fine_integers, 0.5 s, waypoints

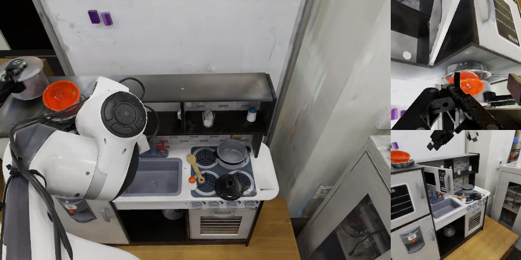R 647 207 451, 60 47 -64, -57 82 7, 62. Camera 148 -32 940, 68 -6 -73, -10 -100 -1
64719,20667,45123,-6445,22060,3992,6199

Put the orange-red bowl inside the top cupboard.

79609,25441,46776,-7203,18079,4427,4369
